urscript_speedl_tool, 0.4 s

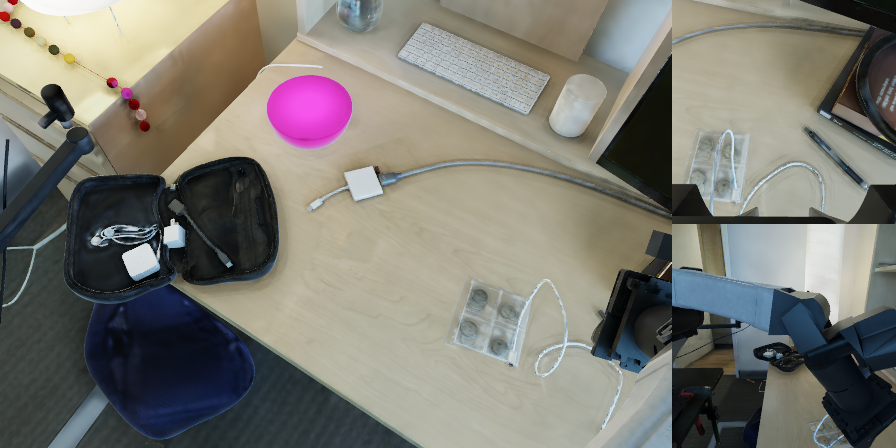R 335 631 200, 14 80 58, 96 4 -29, 44. Camera 774, 0 87 50, 100 0 0

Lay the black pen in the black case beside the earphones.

speedl(in_tool([-0.025, 0.071, 0.035, -0.07, -0.04, 0.04]), a=5)
rq_move(99)
